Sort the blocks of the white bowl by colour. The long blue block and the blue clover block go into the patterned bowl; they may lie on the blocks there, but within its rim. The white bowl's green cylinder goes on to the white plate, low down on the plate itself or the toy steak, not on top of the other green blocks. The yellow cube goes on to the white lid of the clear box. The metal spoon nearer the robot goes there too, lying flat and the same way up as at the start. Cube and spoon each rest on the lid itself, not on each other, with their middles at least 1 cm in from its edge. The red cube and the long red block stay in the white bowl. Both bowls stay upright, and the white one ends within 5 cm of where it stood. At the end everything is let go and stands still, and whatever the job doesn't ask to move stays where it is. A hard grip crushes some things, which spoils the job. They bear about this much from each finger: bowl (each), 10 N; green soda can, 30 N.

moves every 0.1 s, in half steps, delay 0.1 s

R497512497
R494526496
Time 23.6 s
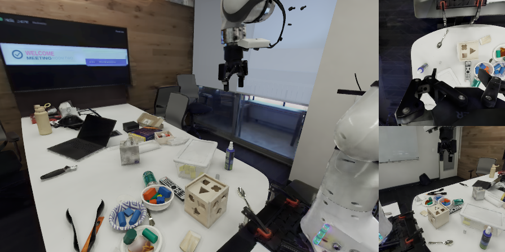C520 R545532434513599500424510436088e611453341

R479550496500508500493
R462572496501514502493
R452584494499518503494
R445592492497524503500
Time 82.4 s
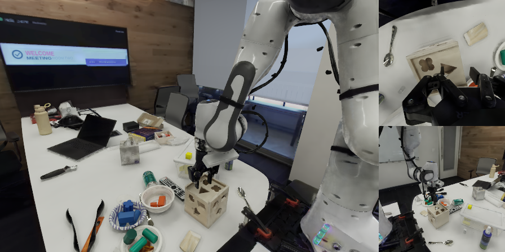C520 R521624408501600500413501451059e571465372

R589484548501510502500
R589486548501510502500
R584496547502510504500
R583506548502510504500
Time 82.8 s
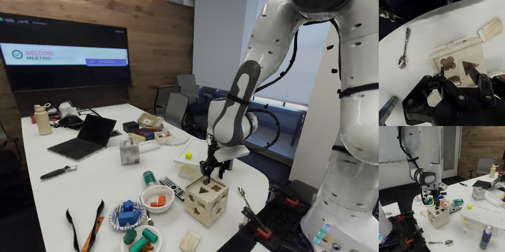C520 R533624416501600499409501458059e576464375

R578514548501510502500
R577520551501510502500
R575524551501510502500
R571528557501508502500
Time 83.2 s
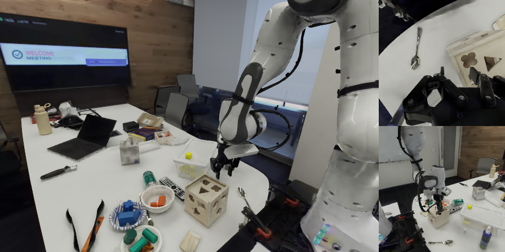C520 R545627425500600500407500464059e579465380

R568532561500508500500
R564536562500510500500
R563540563500510500500
R564544560501510502500
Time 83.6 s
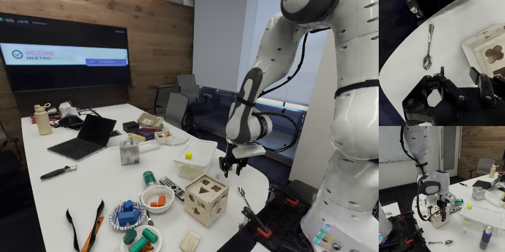C520 R556631433501600500404500470059e581468387

R563554558501510502500
R560560556501510502500
R554566551499510503500
R543572543499510503500
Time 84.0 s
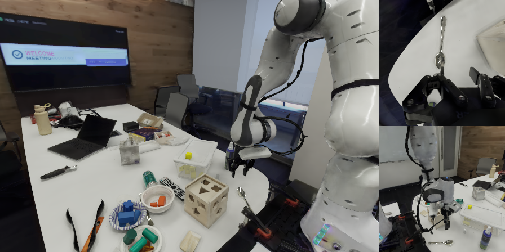C520 R567638441501600500403501477059e583473396

R534576536499508503500
R516558524
R505554517499502503500
R498550512499502503500
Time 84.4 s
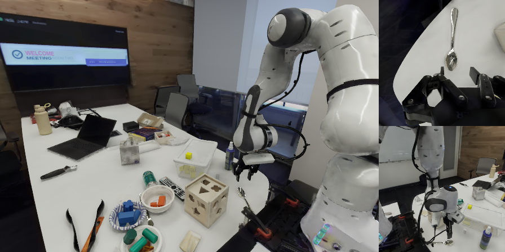C520 R573647445501600500402501482059e584481404

R495536509
R493536505
R493534503502502504500
R493532503
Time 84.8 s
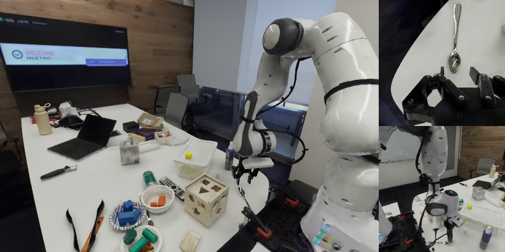C520 R574653446502600500401501483059e583486408

R492530501
R492526501
R492524501
R492522501
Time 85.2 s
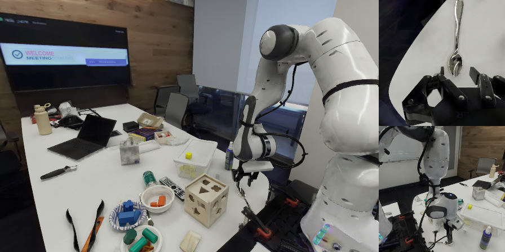C520 R574657446502600500401502483059e583489411

R491522499
R491518499500502504500
R489512500
R489506500
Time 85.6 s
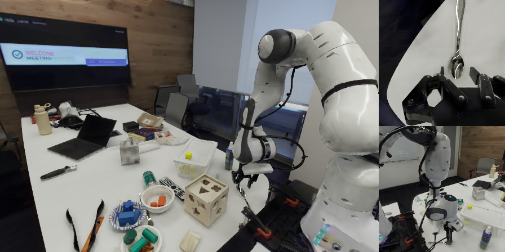C520 R575659446502600500401502484059e583491412

R489502500
R489500500
R488500498
R491500499
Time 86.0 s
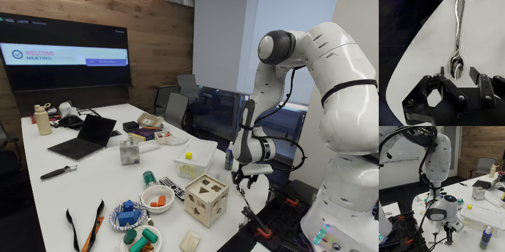C520 R574660446501600500401501484059e583492413

R496500500
hold
hold
hold
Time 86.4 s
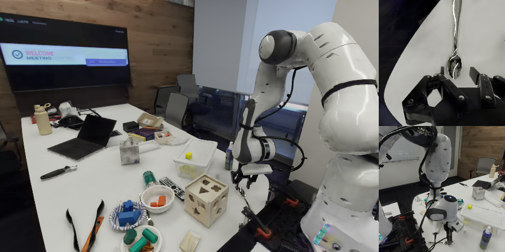C520 R573659446500600500401500485059e584492413

hold
R500520500500498500492
R502542499500498500492
R502540499500498500494
R502532499
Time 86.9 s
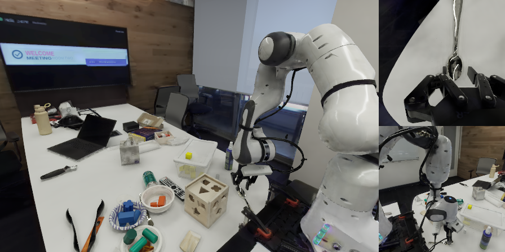C520 R573662445500600500401500484051e584494414

R501518502
R499506503
R499500503
R499498503
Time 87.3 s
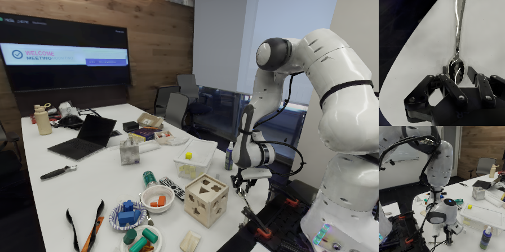C520 R573665446500600500401500484051e583497416

R500506500
R500512500
R500514500
R499514498
R501514497
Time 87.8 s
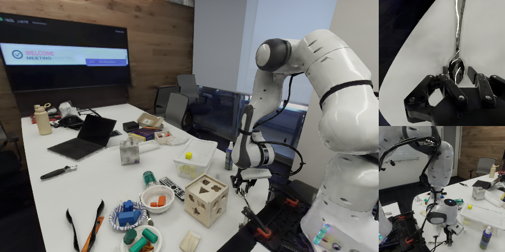C520 R573666446500600500401500484051e583498416

R501512497
R502508499500500500460
R500506500500500500460
R500504500500500500460
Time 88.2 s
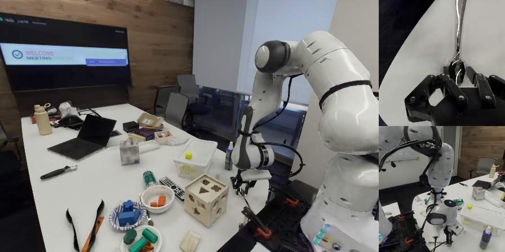C520 R573667446500600500401500484038e583499417

R500504500500500500462
R500504500500500500463
R500504500500500500463
R505478485500500500463
